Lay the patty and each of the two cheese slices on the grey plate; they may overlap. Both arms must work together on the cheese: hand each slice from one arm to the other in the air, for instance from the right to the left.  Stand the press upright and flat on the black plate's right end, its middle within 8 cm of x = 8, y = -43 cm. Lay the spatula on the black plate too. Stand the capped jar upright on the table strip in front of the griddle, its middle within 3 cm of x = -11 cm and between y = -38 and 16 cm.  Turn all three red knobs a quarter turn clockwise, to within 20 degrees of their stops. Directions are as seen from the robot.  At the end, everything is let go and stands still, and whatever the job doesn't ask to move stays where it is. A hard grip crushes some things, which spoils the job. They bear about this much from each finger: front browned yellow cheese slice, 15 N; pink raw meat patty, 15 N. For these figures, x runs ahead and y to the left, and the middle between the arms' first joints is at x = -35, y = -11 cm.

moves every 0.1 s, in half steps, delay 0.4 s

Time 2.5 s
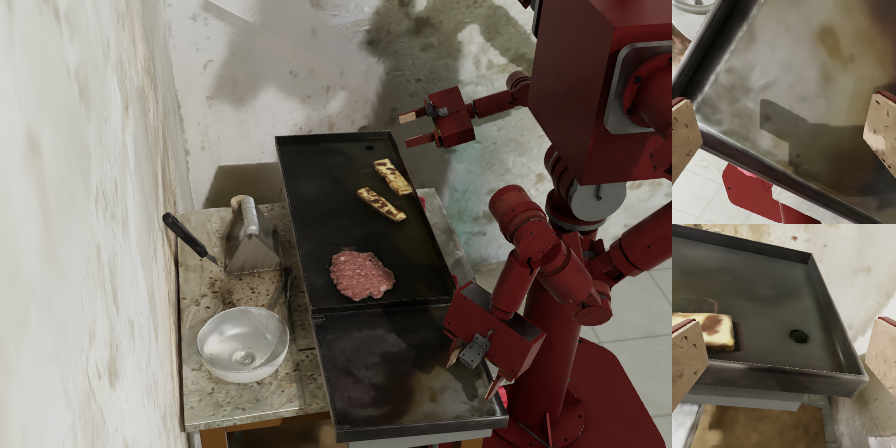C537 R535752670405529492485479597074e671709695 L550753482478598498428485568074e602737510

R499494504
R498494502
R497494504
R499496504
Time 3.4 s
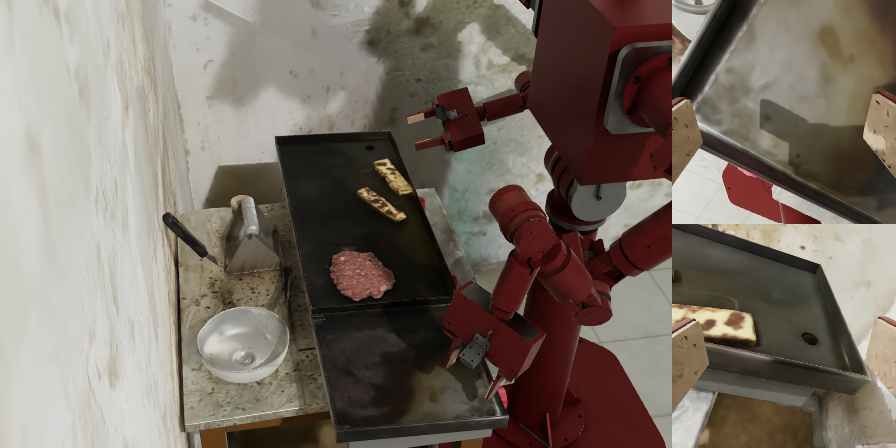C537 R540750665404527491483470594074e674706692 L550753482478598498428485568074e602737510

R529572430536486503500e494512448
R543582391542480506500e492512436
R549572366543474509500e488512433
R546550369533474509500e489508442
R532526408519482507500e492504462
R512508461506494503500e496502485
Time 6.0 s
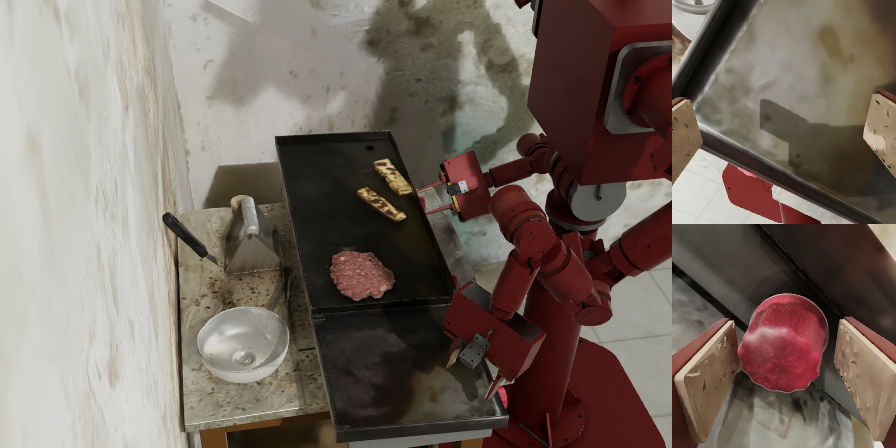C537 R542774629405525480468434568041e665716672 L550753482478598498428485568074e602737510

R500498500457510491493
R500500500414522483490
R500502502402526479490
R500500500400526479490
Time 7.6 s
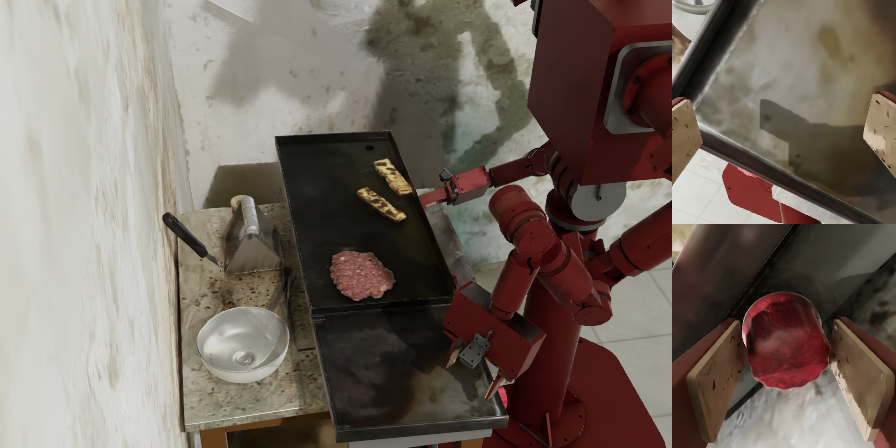C537 R543774630405525480505574567038e660723687 L550753482478598498428485568074e602737510

hold
hold
hold
R512496502
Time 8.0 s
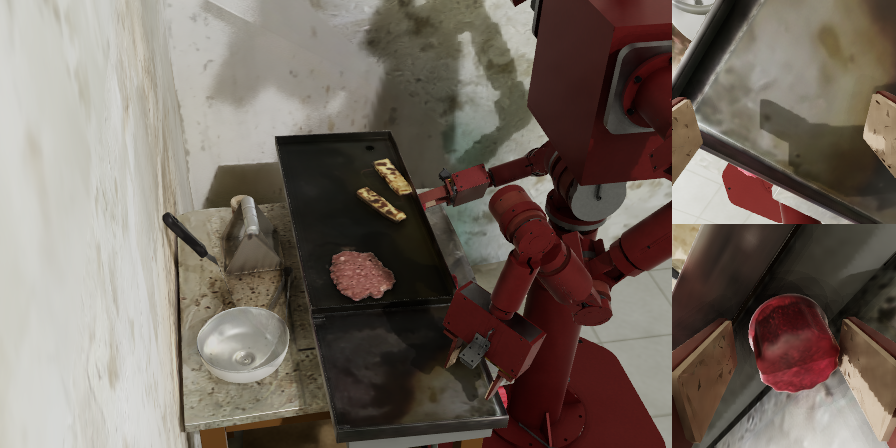C537 R542773630405524480506577563046e660723687 L550753482478598498428485568074e602737510

R521492505
R525494506
R524492504
R517494505
R514488504
R514480502
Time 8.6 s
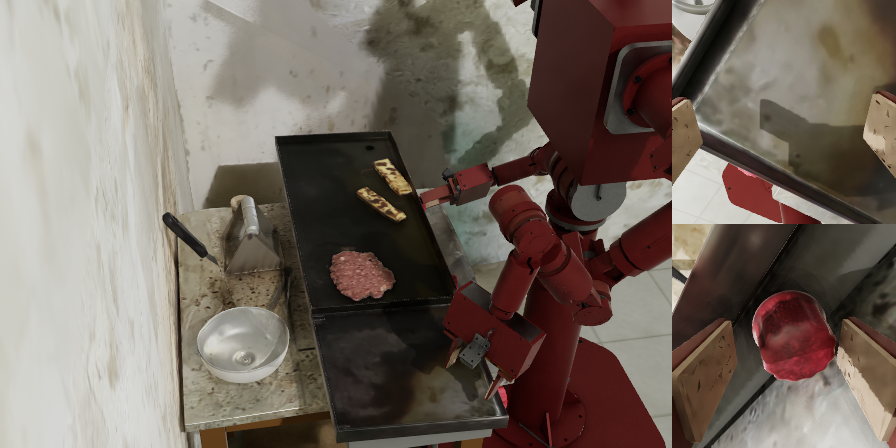C537 R545773630405524480506577563046e661722687 L550753482478598498428485568074e602737510

R516476502
R516476502
R514478502
R514478502
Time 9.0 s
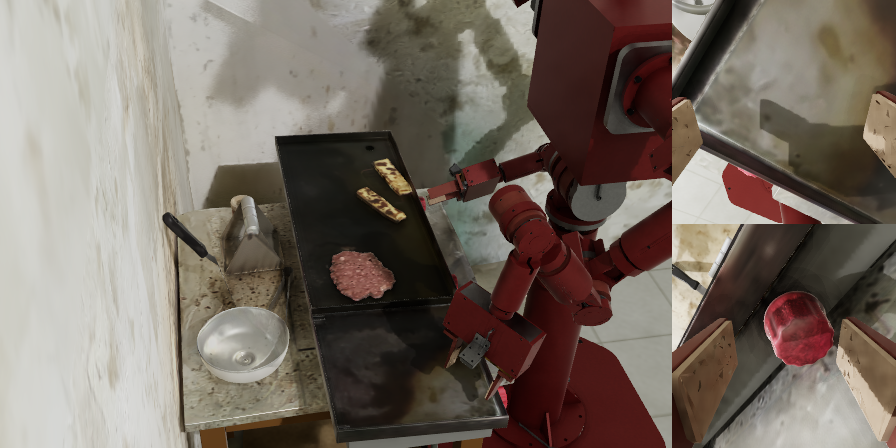C537 R548770631405524480506578563046e664719689 L550753482478598498428485568074e602737510

R514478502
R508488501
hold
hold
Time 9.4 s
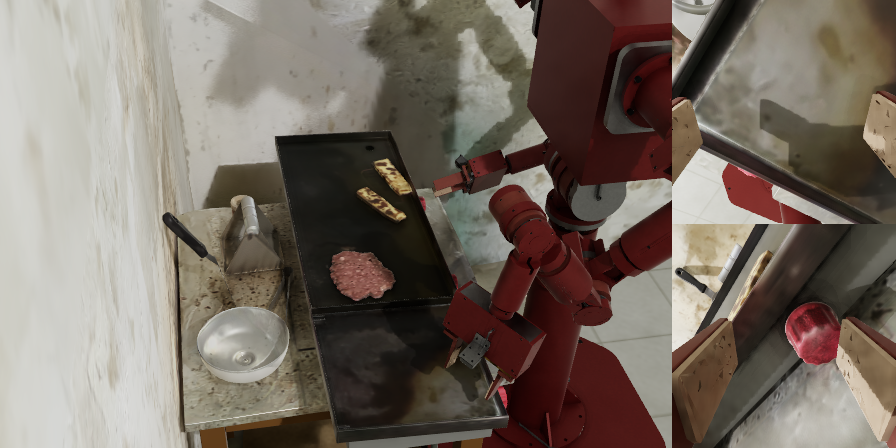C537 R551765631405524480506578563046e668715689 L550753482478598498428485568074e602737510

hold
R495500503504496501500e496504512
R482496513512486502500e485514544
R468490521519472505500e467524584
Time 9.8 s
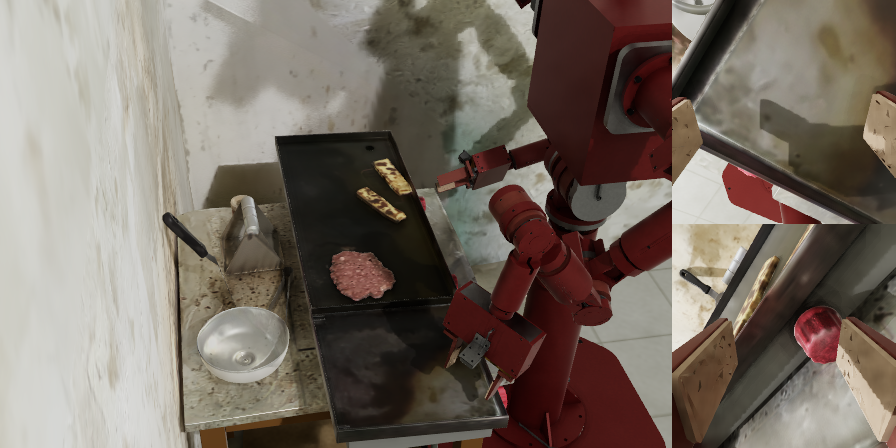C537 R552762631405524480506578563045e669713691 L550753482478598498428485568074e602737510

R460480522525460508500e450526614
R462468521533450511500e433520631
R476458512536444514500e424508640
R495456505536444514500e419494631
R512462502534448513500e426484612
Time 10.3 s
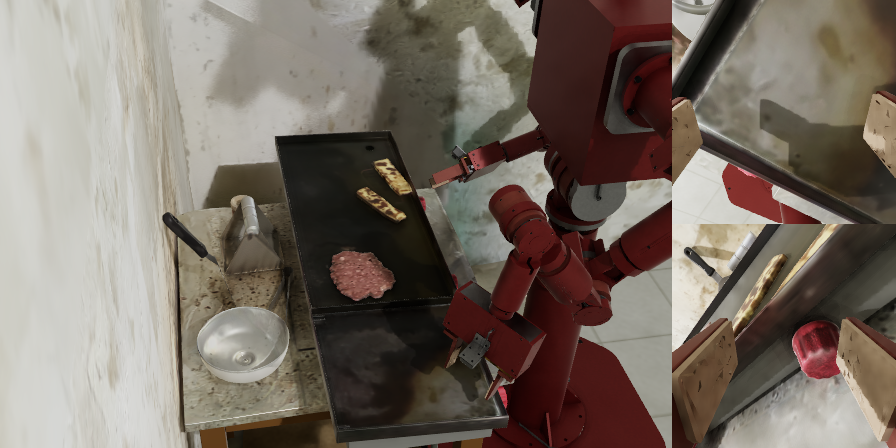C537 R550762633408525471498572569045e666715699 L550753482478598498428485568074e602737510

R518472501527458510500e438480588
R514484500517474507500e462486551
R506494501506490501500e485494518
hold
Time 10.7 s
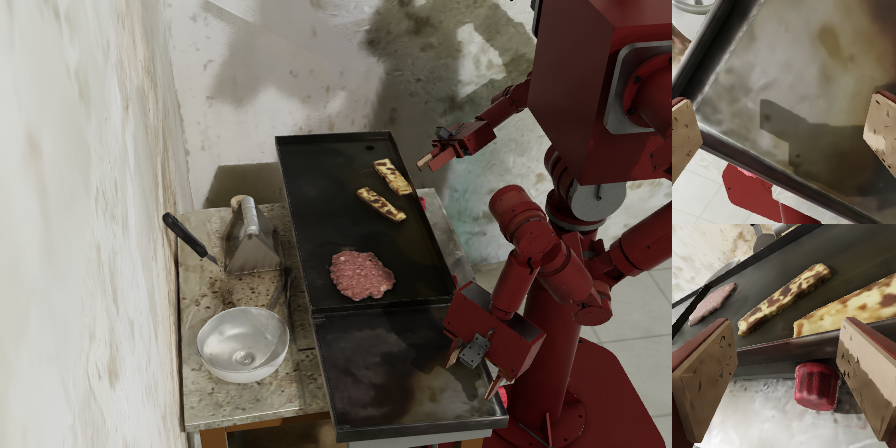C537 R545754636422528444462551578045e651718726 L550753482478598498428485568074e602737510

hold
hold
hold
R498500498502498500500e496502499
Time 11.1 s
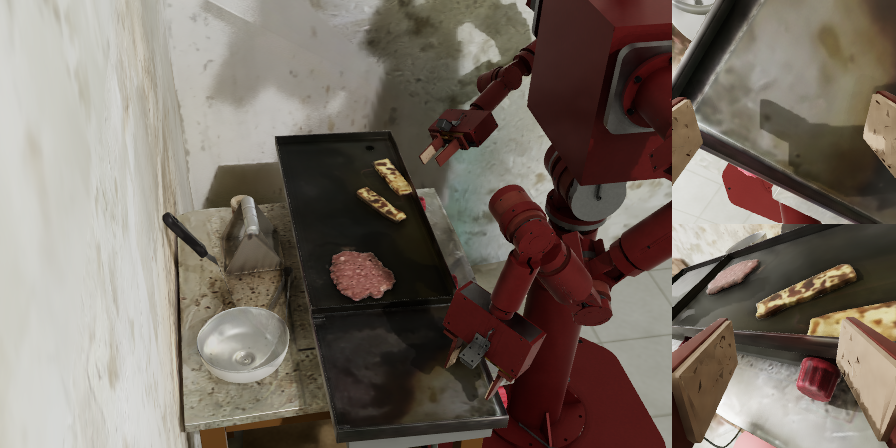C537 R547750636434533433445539574045e643715738 L550753482478598498428485568074e602737510

R496502489506492503500e482510501
R491506480509484505500e463520504
R486510472515474506500e442528507
R482510469519468507500e424532509
R480510471523464510500e409530510
R480510475526460512500e399526511
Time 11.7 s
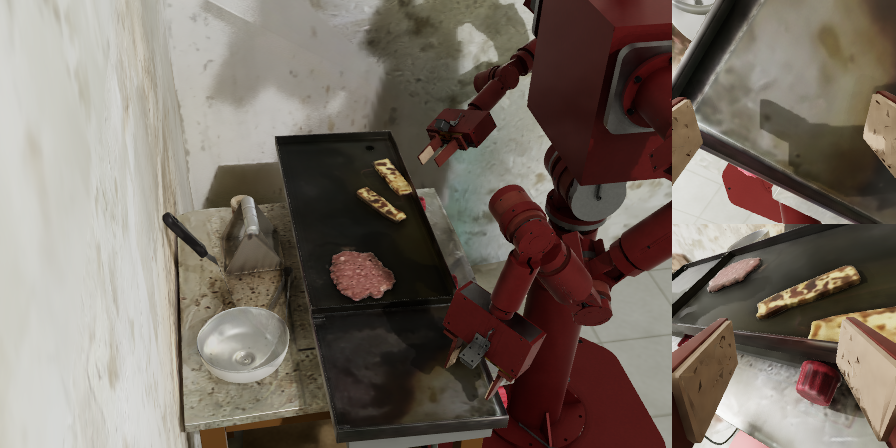C537 R547750635435533432443537573045e641716739 L550753482478598498428485568074e602737510

R478506485530456515500e391520512
R478504497534454517500e387510511
R476502509536454518500e385498513
R476498523536454518500e387490511
